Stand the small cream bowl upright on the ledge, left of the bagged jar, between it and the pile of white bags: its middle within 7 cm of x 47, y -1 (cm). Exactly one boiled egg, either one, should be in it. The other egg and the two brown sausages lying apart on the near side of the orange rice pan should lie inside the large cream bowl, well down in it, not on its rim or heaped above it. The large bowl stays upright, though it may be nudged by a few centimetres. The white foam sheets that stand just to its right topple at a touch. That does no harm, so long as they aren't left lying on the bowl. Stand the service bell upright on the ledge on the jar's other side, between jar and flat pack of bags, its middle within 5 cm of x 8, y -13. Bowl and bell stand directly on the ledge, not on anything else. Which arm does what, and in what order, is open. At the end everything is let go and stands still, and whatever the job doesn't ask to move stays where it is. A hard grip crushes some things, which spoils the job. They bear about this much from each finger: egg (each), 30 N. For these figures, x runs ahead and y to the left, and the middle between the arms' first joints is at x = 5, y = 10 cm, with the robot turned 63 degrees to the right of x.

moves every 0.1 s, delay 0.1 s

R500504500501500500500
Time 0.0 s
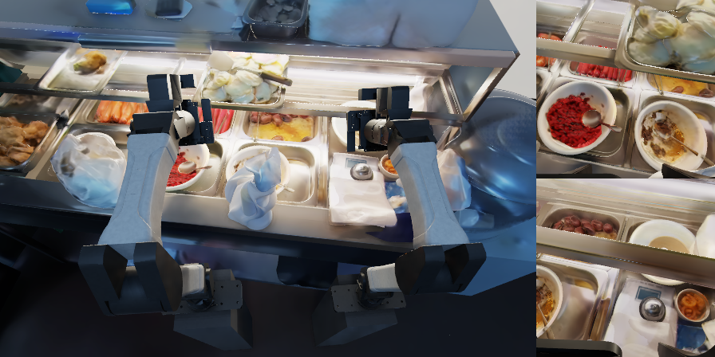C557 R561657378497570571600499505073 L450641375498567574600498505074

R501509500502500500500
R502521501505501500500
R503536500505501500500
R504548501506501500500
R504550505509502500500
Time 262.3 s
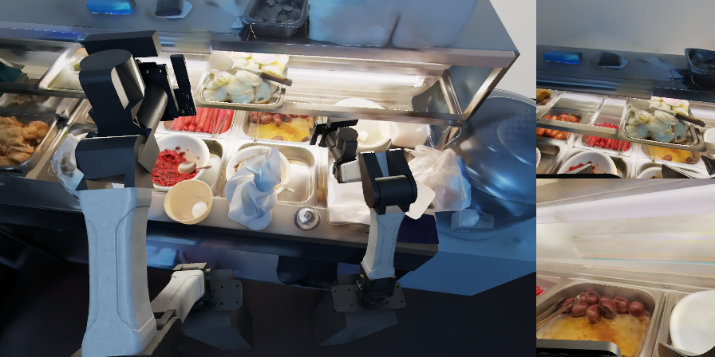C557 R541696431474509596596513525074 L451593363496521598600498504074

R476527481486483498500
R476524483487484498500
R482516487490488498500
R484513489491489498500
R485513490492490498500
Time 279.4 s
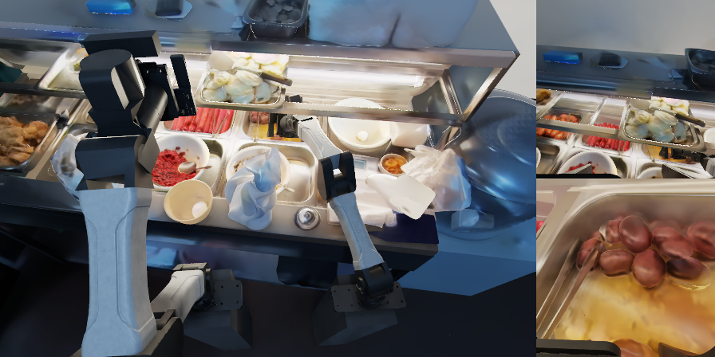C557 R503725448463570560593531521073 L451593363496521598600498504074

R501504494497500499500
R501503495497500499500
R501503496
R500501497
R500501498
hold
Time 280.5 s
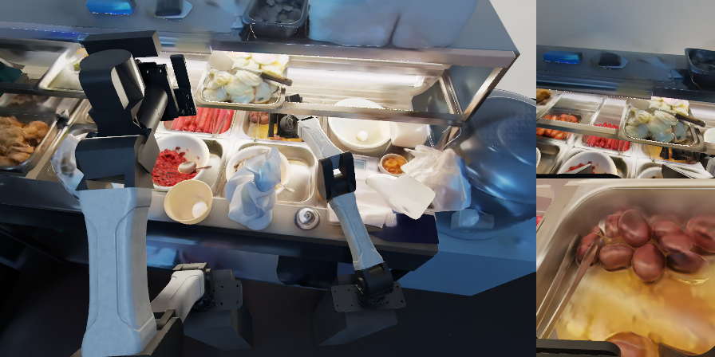C557 R503724446463573558593531520073 L451593363496521598600498504074

R500504502
R501507500
R501508500
R501509499
R501509499
R501509499
R501510499
R501512499499501499500
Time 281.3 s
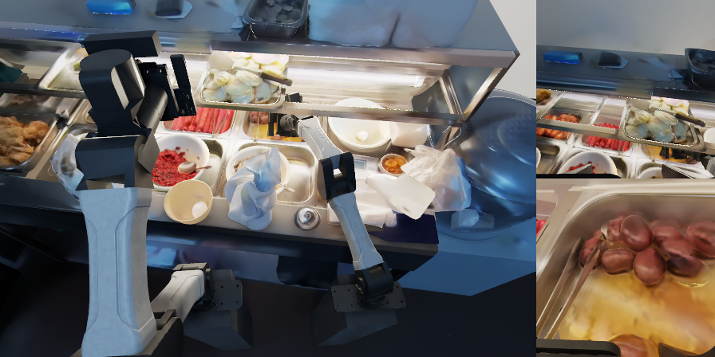C557 R503723447463572559593531520073 L451593363496521598600498504074

R501513499499502498500
R500510499
R499507500
R499507500
R499507500
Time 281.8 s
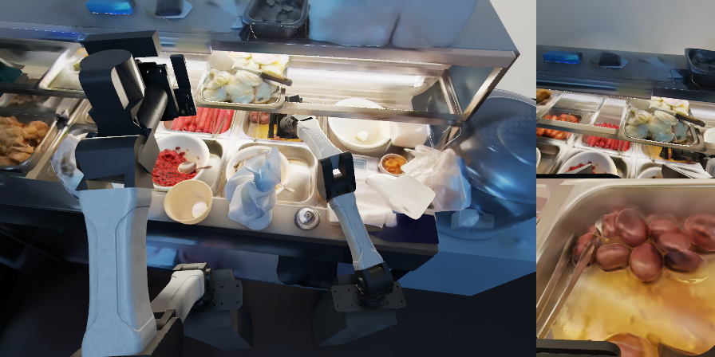C557 R503725447465573559594530518073 L451593363496521598600498504074

R499506500
R499507500
R499507500
R499507500
R499507500
R499507500
R499507500
R499507500
R499507500
R499507500
R499506500
R499507500
R499508500
R499508500
R499509500
R499509500500499499495
R499510500501499499495
R499509500
R499508499
R499508499
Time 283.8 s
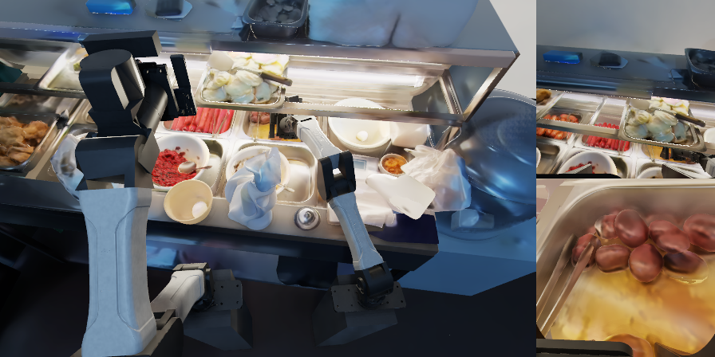C557 R503726447465572560594530518066 L451593363496521598600498504074

R499508499
R499508499
R499508499
R499508499
R499509499
R499508499
R499508499
R499508499
R499508499
R499509499
R499508499500499500493
R499509499500499499493
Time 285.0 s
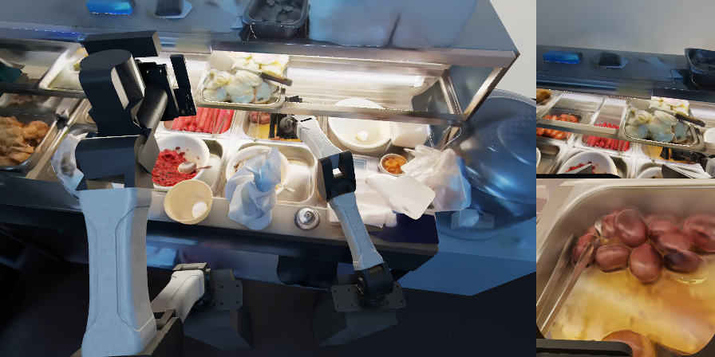C557 R503726447465572560594530518065 L451593363496521598600498504074

R499508499500499499487
R497507498499498500487
R497507498499498500493
R497507498499498500487
R497507498499498500487
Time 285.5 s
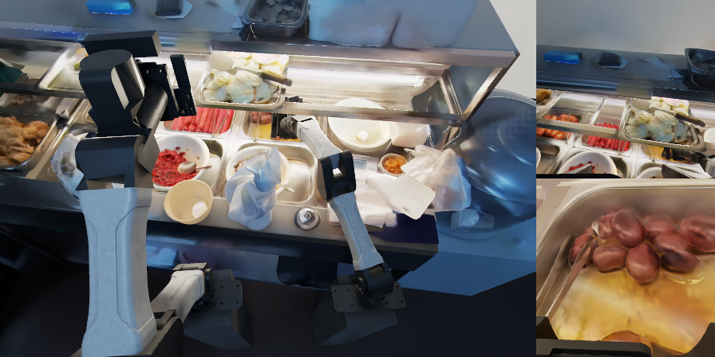C557 R504726447466572561594529517054 L451593363496521598600498504074

R497506498499498500493
R497506498499498500493
R497506498499498500493
R498506498
R498506498
R498506498
R498506498
R498506498
R498506498
R498506498
R498505498
R498506498
R498506498
R498506498
R498506498
R497498503502499501490
R495491508505499502490
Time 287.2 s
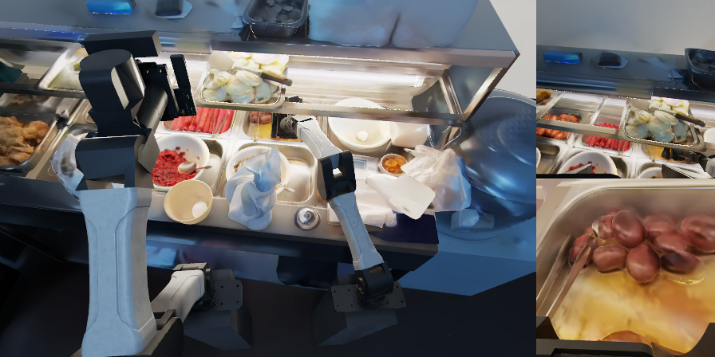C557 R504726447466572561594529518053 L451593363496521598600498504074

R494481515510499503490
R492471522514499504490
R493462526518500505490
R495453528521501505490
R499449524522504505490
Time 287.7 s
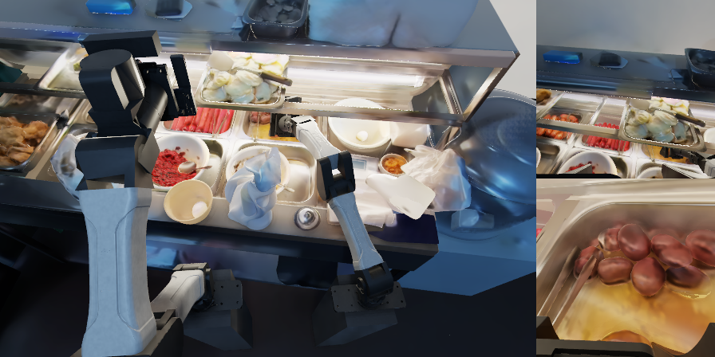C557 R502726452464566566593530521053 L451593363496521598600498504074

R504443520522506504490
R508437516523508503490
R510431517525511503490
R514424518528513503490
R514424519524512503490
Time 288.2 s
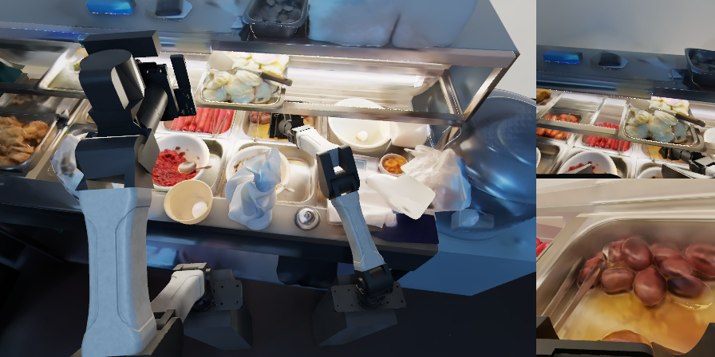C557 R501726453464553577593529523053 L451593363496521598600498504074

R513425519520510503490
R510428517516507503490
R508430514513505504490
R511426512518508504490
R511427511517508504490
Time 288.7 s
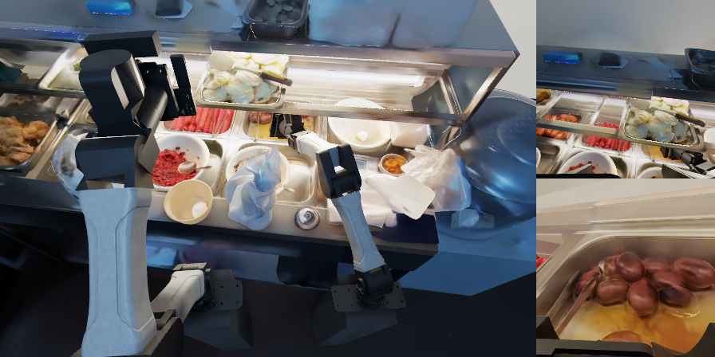C557 R503723455469545584594527520052 L451593363496521598600498504074

R509430511516507504490
R512425512520508503490
R519424508524511502490
R517429506522510502490
R524423505525510500490
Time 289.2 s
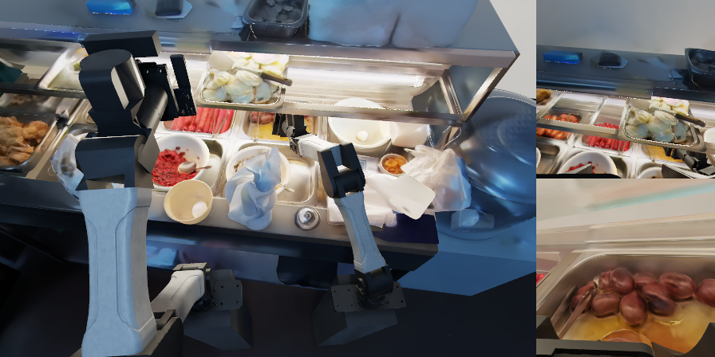C557 R507718456476535590595525516052 L451593363496521598600498504074

R518425507522507500490
R514429506519505500490
R522422506523506498490
R520428504520505498490
R529427499521506496490
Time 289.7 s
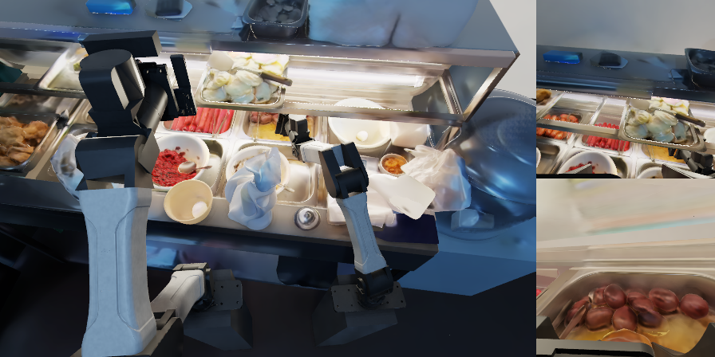C557 R511712455481523595597521514052 L451593363496521598600498504074

R525431503519506497490
R535428500521507495490
R530431503519506497490
R529433501518506497490
R536434499519507495490
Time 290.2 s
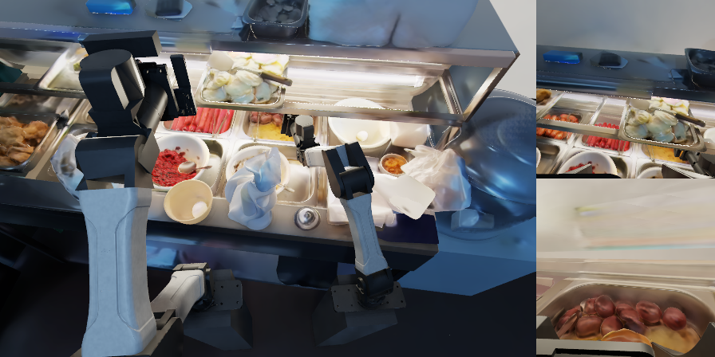C557 R517707454484512598598514514052 L451593363496521598600498504074

R545435494520507492490
R539439496518507493490
R535439500517506495490
R537442502515505496490
R543447500513505496490
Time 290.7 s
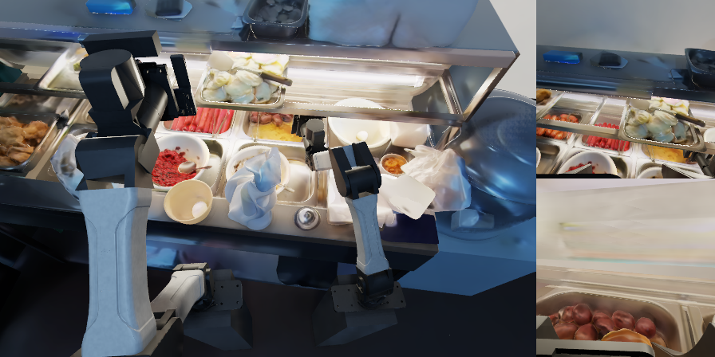C557 R528703452490503599599505510052 L451593363496521598600498504074

R552452500511505495490
R543452501510504496490
R540454502509503497490
R538454503509501498490
R541456503509500499490
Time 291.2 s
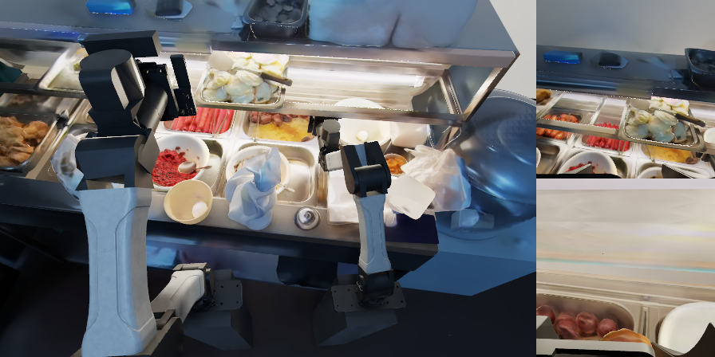C557 R545703453497501600600501503052 L451593363496521598600498504074

R535456503508500499490
R539457503508501499490
R540458503508501499490
R542458503508500499490
R535458503508500499490
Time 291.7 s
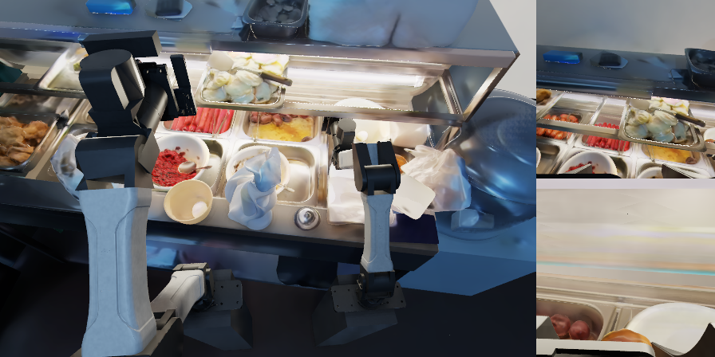C557 R559703454500501600600501500052 L451593363496521598600498504074

R536463504505501499490
R536469506502501499490
R535473508500500500490
R535487510493501500490
R532501510487502500490
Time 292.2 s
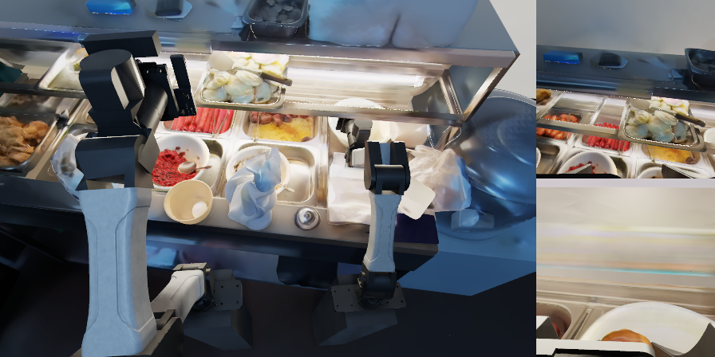C557 R573702455503502600600501497052 L451593363496521598600498504074

R521507507486501501490
R514520505483501501490
R512530504480500501490
R513531503481501501490
R513529502481501501490
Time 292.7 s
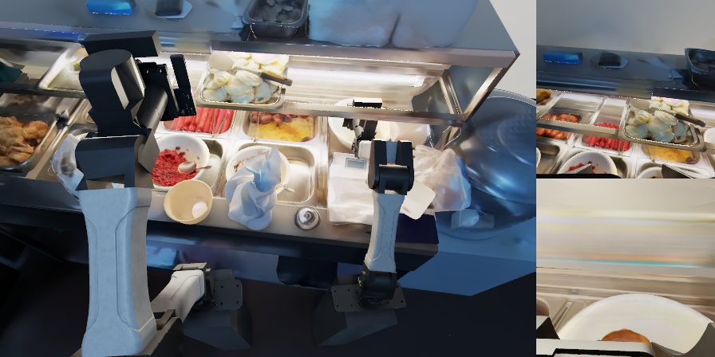C557 R579707459506517598600501494052 L451593363496521598600498504074

R513522500483501501490
R512516501485501500490
R511509501488501500490
R511507501489501500490
R511506500490501500490
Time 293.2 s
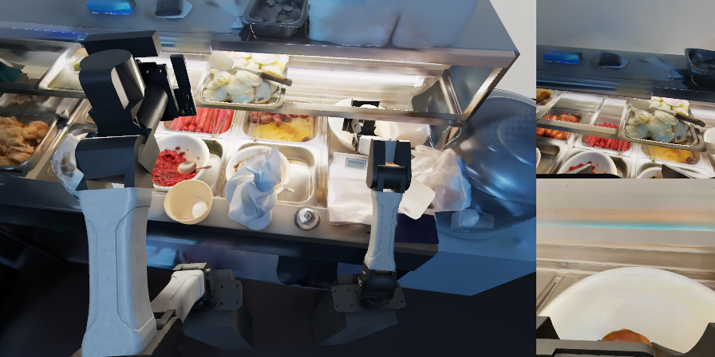C557 R580716459506534594600501494052 L451593363496521598600498504074

R510505500491501500490
R510504500491501499490
R510503500492501499490
R510501500493501499490
R510498500495501499490
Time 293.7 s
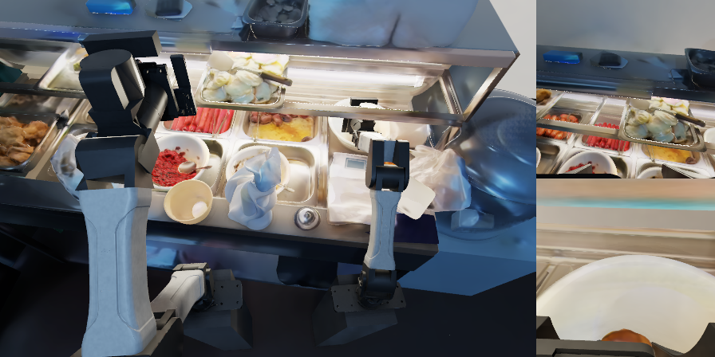C557 R580721460505542590600501494052 L451593363496521598600498504074

R510495500496501499490
R510493500
R510491501
R510491501
R510491501
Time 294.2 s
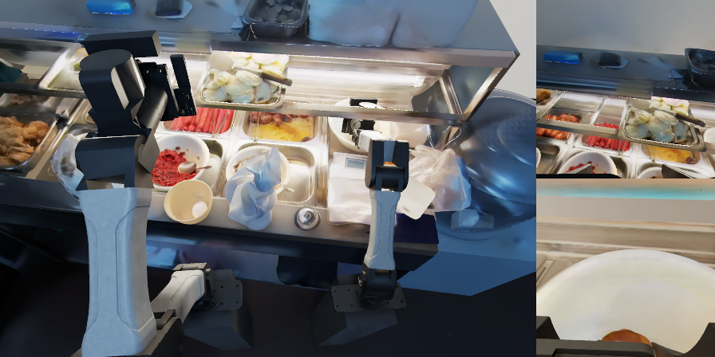C557 R580722459505545589600501494052 L451593363496521598600498504074

R509492500
R507495500
R504497499
R501496500
R499495502
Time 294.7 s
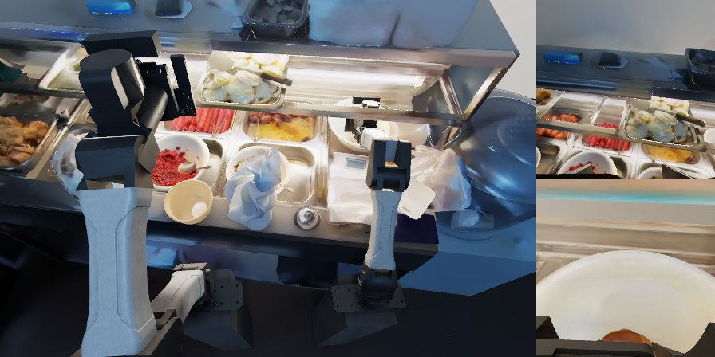C557 R583721459506547588600500493052 L451593363496521598600498504074

R499495502
R499495502
R499496501
R499496501
R499496501
R499496501
R499497501
R499496501
R499497501501500500515
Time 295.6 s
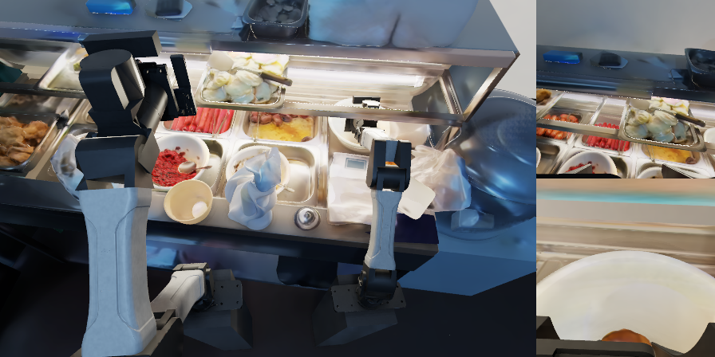C557 R583721459506547588600500493052 L451593363496521598600498504074

R499497501501500500515
R499497501501500500512
R500497501
R500497501
R500497501
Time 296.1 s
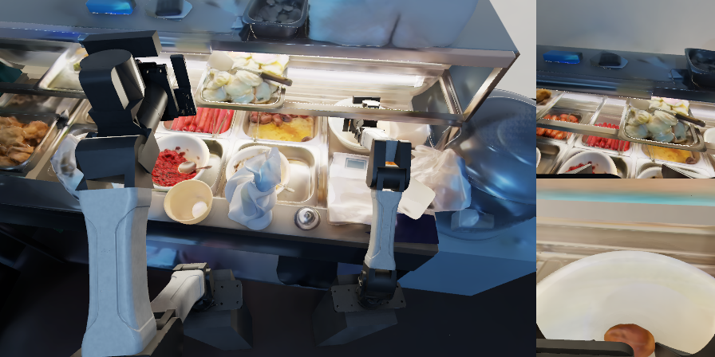C557 R583721459506547588600500493065 L451593363496521598600498504074

R500497501
R501482507508500499500
R502468513514500498500
R502458516520500497500
R502454515523500497500
R502459510525500496500
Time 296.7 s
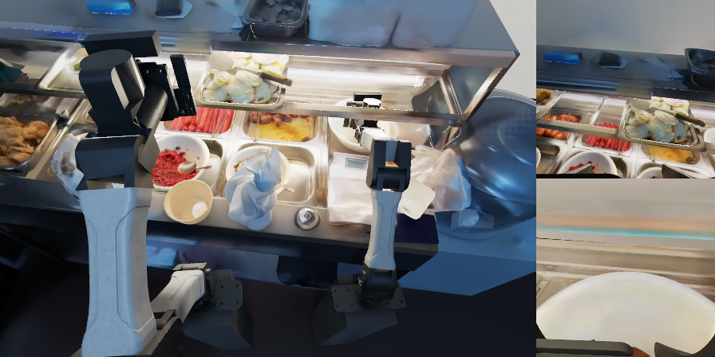C557 R584715464507535593600499493065 L451593363496521598600498504074

R501461506525500496500
R500453504528500496500
R500443503530500496500
R499443499528500496500
R497447494525500496500
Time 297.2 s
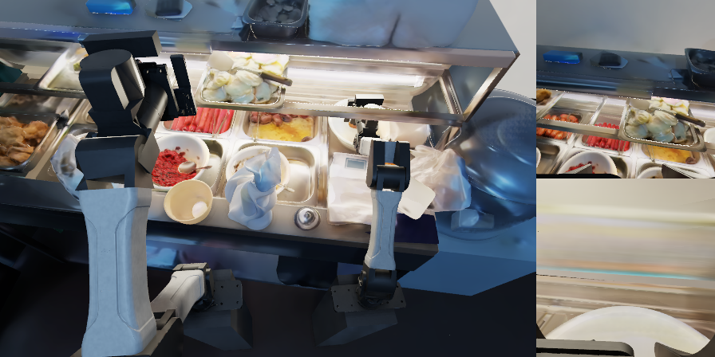C557 R584704467508507599600498492065 L451593363496521598600498504074

R483462489516500497493
R469473487509500497493
R461479488505499498489
R453482489503499498487
R454486489501500498487
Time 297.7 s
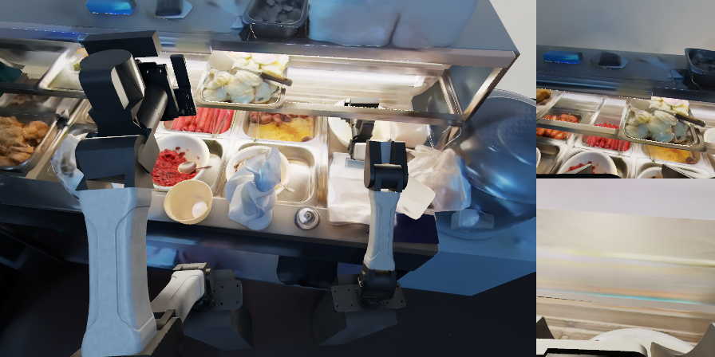C557 R576696464506492599600497493048 L451593363496521598600498504074

R460490488499502498496
R462492487498503497493
R463494486497503497487
R463495486497503498494
R462500486495503498487
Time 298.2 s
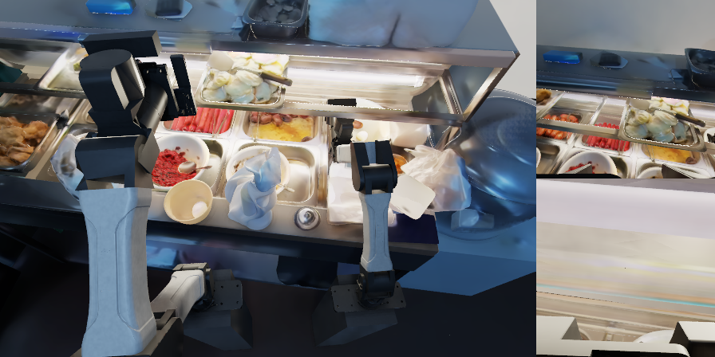C557 R557694460504492600600494495025 L451593363496521598600498504074

R463505486493504498489
R463510486491504497492
R477511488491504498495
R480521489485506498500
R482528490480509499495
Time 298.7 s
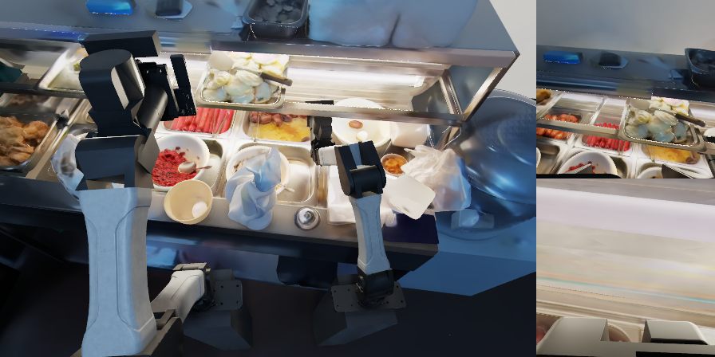C557 R539695456505495600600492495006 L451593363496521598600498504074

R487525492481508499495
R486524495480509500500
R484528495477510502500
R485536495474512503500
R485548493470512503500
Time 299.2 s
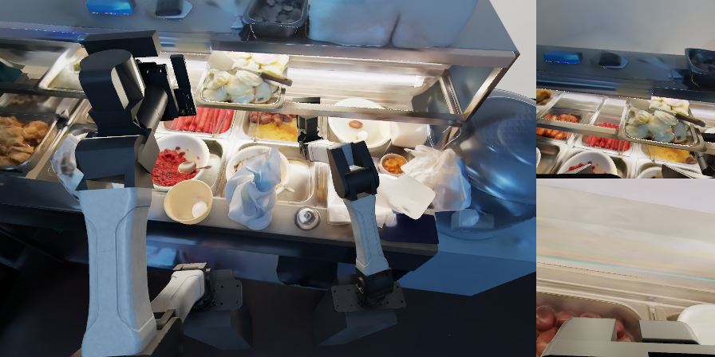C557 R533698456514513598599489488000 L451593363496521598600498504074

R487564488467512502500
R495572484470509500500
R502572480474506498500
R501569479473506498500
R496559482473506500500
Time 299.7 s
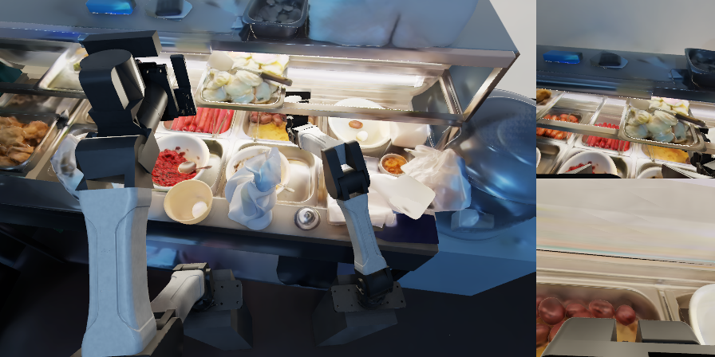C557 R528704456521533592598489481000 L451593363496521598600498504074

R492550483473506501500
R490545478472505502500
R491546473471503502500
R494550468471503502500
R496555464470502502500
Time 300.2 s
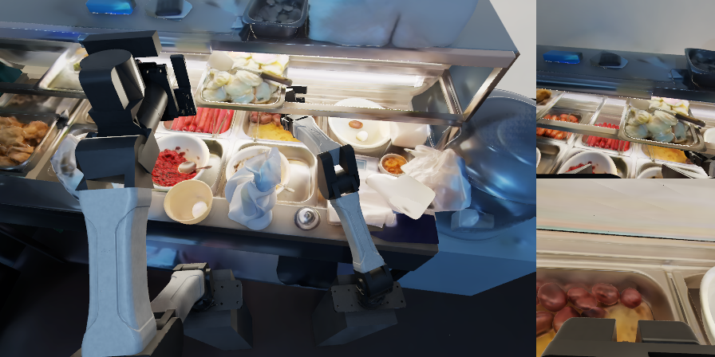C557 R524707456525550583597489478000 L451593363496521598600498504074

R497557463472501503500
R498553464475501503500
R499547466478501503500
R499539474483501503500
R500537477485501503500
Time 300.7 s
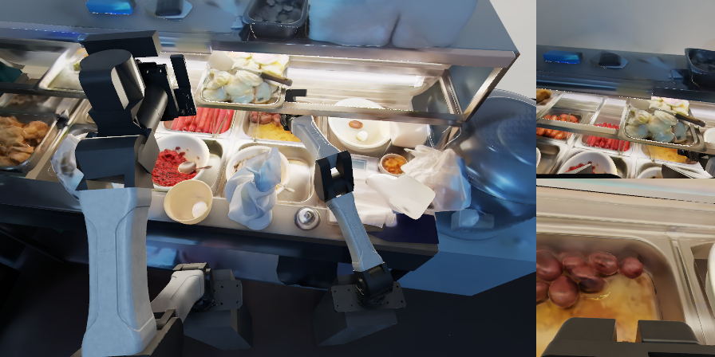C557 R524714449525565572597487478000 L451593363496521598600498504074

R501536479486501503500
R501535480487501504500
R500533482488501503500
R501532483488501503500
R503532482488501502500
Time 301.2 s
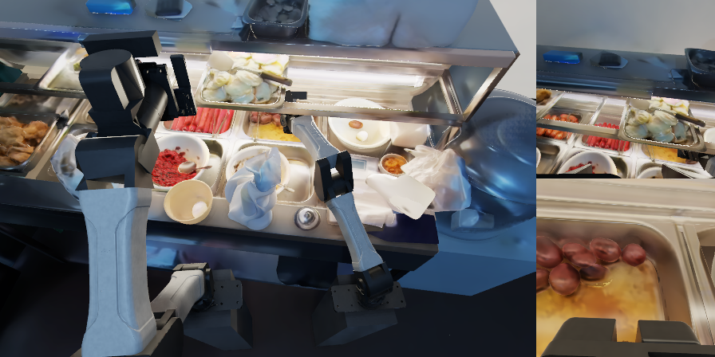C557 R523717446523570567597489479000 L451593363496521598600498504074

R503530485489501502500
R504529486490501501500
R504528487491501501500
R504528488491501501500
R504528488491501501500
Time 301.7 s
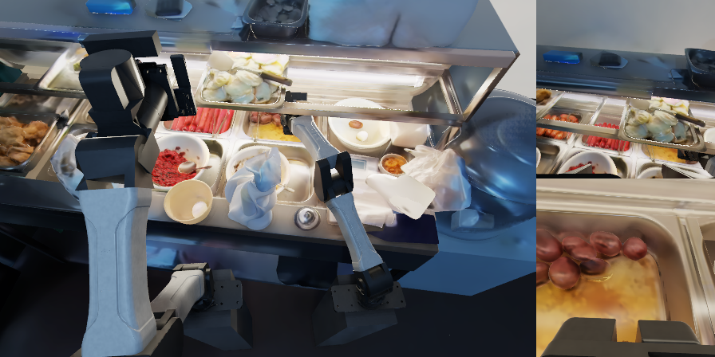C557 R523717445522572566597489480000 L451593363496521598600498504074

R504528488492502501500
R505525490493502500500
R504520492494501500500
R502514494496500500500
R501508496
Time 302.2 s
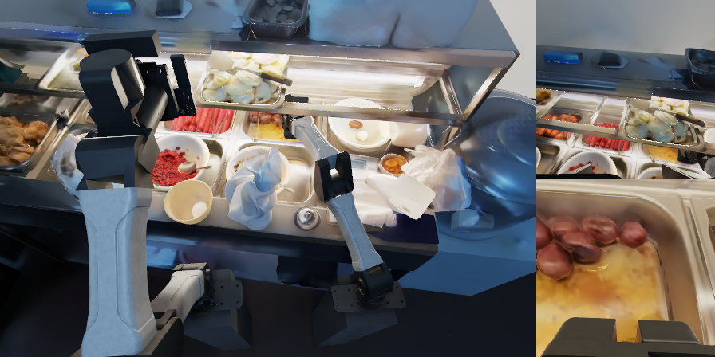C557 R524723442522576561597488479000 L451593363496521598600498504074

hold
R499499498
R499498497
R499498497
R499498497
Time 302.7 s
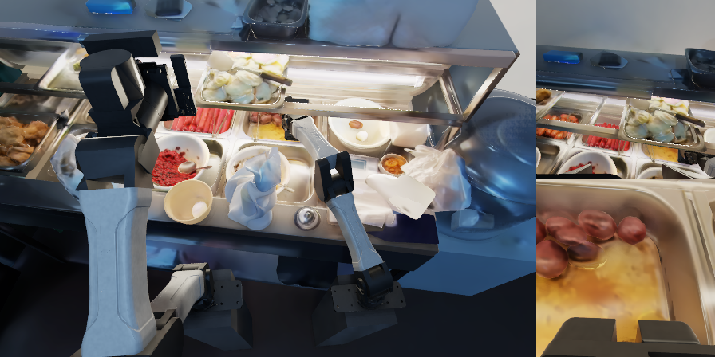C557 R524725443522576561597489478000 L451593363496521598600498504074

R499498497
R499498497
R500498497
R501498497
R501498497
R501498497
R501498497
R503498497498500498500
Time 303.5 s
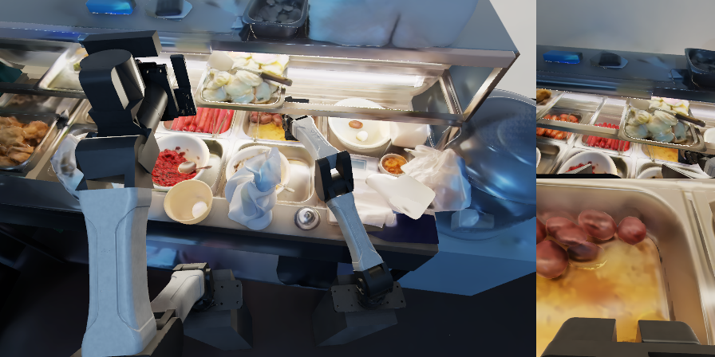C557 R524725443522576561597489478000 L451593363496521598600498504074

R505498497498501498500
R510497498498501496500
R513499500499501494500
R517500501499501493500
R521501503500501492500
R525501503499500490500
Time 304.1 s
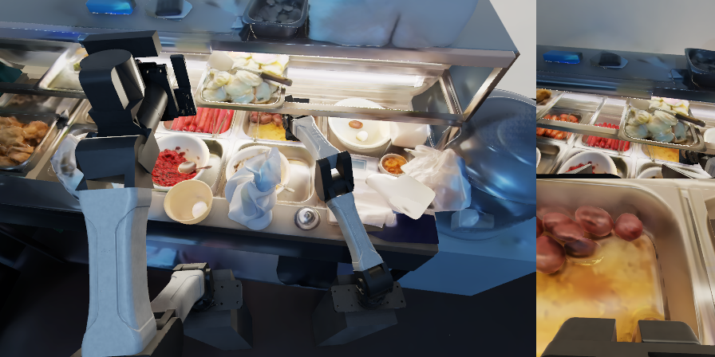C557 R525724441523577559597487478000 L451593363496521598600498504074

R529501503498500489500
R532501503497499489500
R535501503497499488500
R535503506498499490500
R535504508499499491500
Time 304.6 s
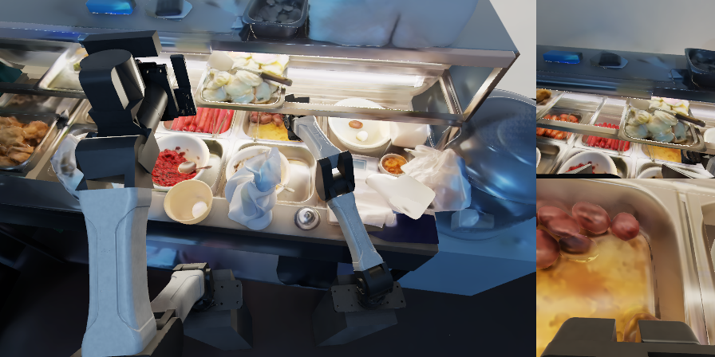C557 R528723440525578558597481484000 L451593363496521598600498504074

R536504512501500493500
R538503515502501495500
R537501518504502497500
R535498521506502498500
R532496525508503499500
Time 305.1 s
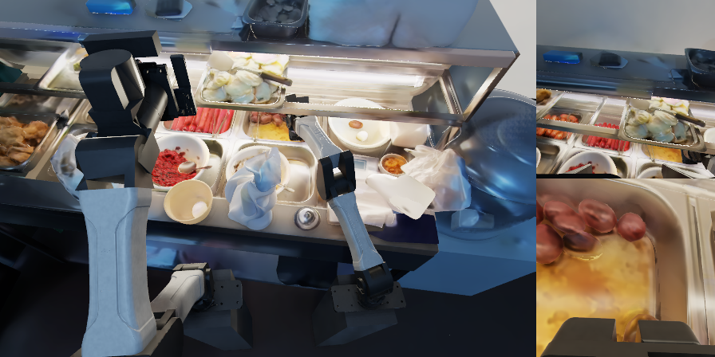C557 R529723441521579558598481490000 L451593363496521598600498504074

R528494527509502499500
R523490531512502500500
R517486536515502500500
R510481543520502500514
R504477547524502501505
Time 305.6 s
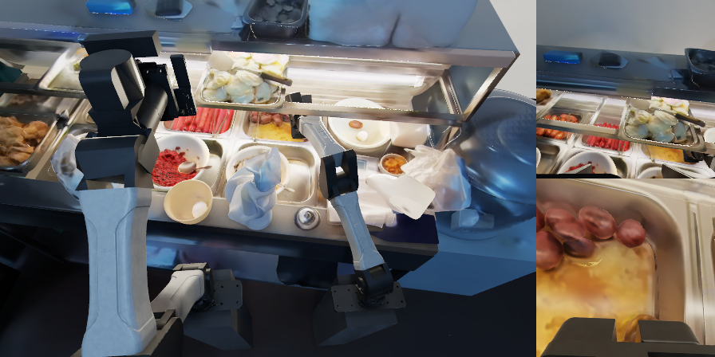C557 R530722444517578560598484493000 L451593363496521598600498504074

R501478546524502501500
R499481543525505495500
R498477543527507489510
R498477539525507491510
R497484533523508488522
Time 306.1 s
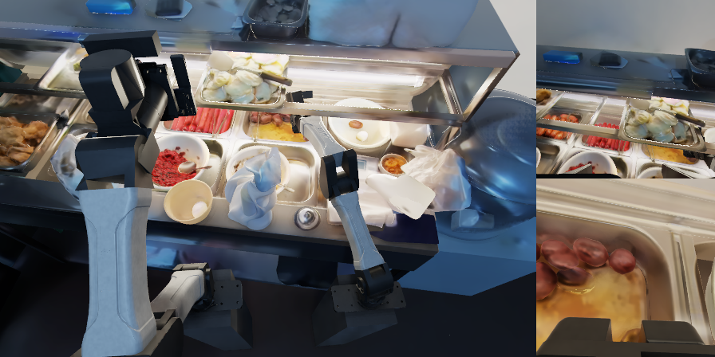C557 R532720452522568570597481488008 L451593363496521598600498504074

R496489527522509486514
R501491523521511484525
R504492519520512484513
R505494516516510488510
R507499513513510490509
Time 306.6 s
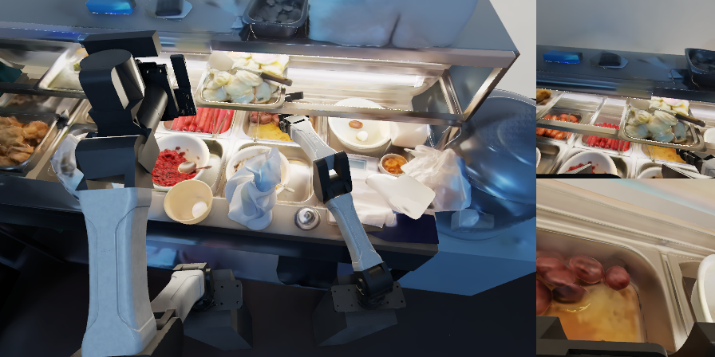C557 R531718455537553576592466478043 L451593363496521598600498504074

R508502510511509491512
R507499509511508492507
R503494510512507494504
R500493510512506495500
R498492511512505497500
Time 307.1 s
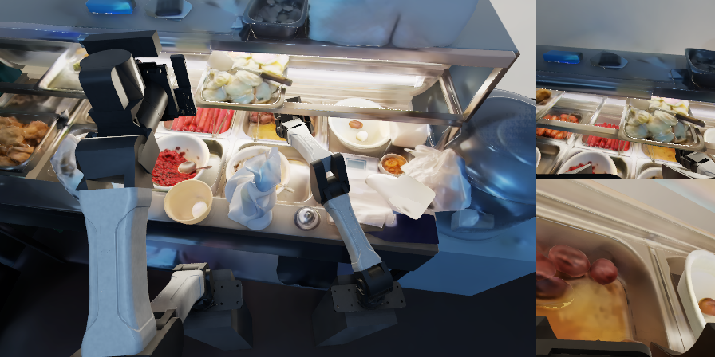C557 R534721453549547574585456472057 L451593363496521598600498504074

R497494512512504498500
R497496513511503500500
R497497513511503500500
R496498513510502501500
R496498513510502501500
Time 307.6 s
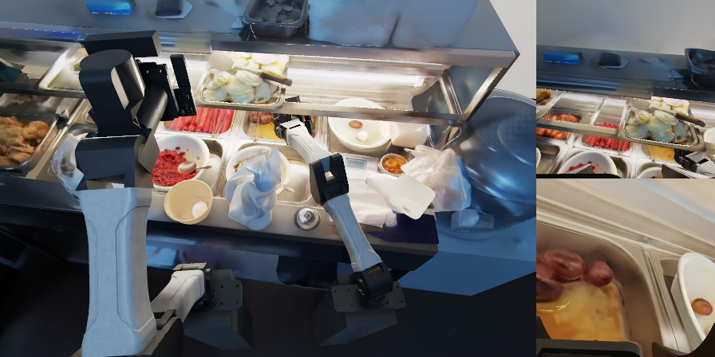C557 R535720453551544574583454469060 L451593363496521598600498504074

R495496512510501501500
R495491512510501502500
R495485511509501502500
R496487508507500502500
R498491506504500502500
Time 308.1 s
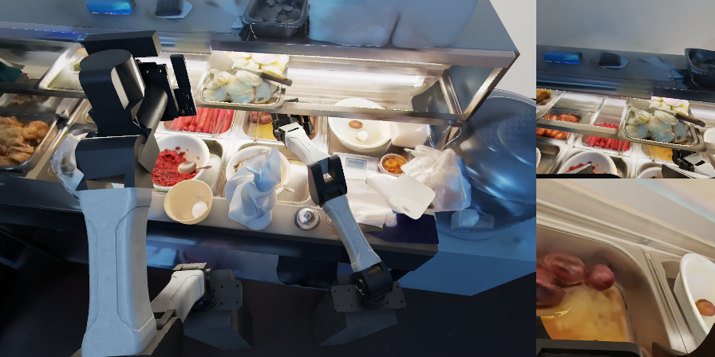C557 R534720455553539575583455466060 L451593363496521598600498504074

R500497502
hold
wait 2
R501502497497499501500
R502505495495499502500
R504510489490498504495
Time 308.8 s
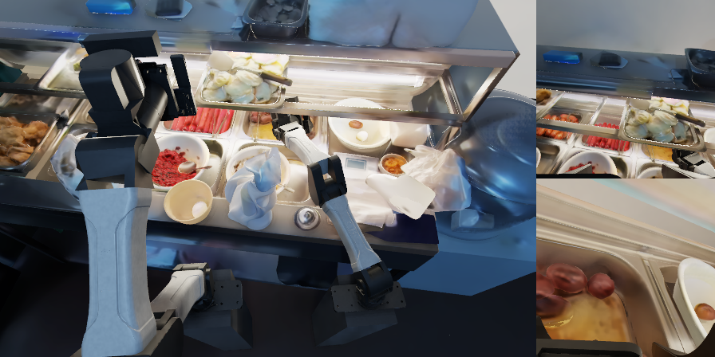C557 R533719456552538576583457464060 L451593363496521598600498504074

R504514484486497506495
R503518483484495509495
R506518483483495512500
R507511487487496510500
R504512488488497513500
